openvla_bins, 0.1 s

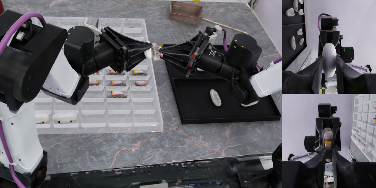R 60 -108 793, -90 -40 17, -14 64 76, 12. L 10 -114 787, 74 -43 52, 16 -63 -76, 22. Camera 713, 16 -62 -77

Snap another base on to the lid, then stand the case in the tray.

127 129 127 128 128 128 0 129 128 128 128 128 128 0
